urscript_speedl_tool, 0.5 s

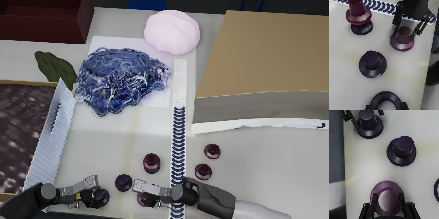R -60 1181 237, -56 82 14, 25 0 97, 40. L -259 1182 237, 55 82 18, 31 0 -95, 63. Camera 1222, 1 87 49, 100 -2 0

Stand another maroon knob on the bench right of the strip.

speedl(in_tool([0.010, 0.002, -0.020, -0.01, 0.00, 0.02]), a=5) # right
rq_move(183) # right
speedl(in_tool([0.015, 0.001, -0.021, 0.00, 0.01, 0.00]), a=5) # left
rq_move(0) # left
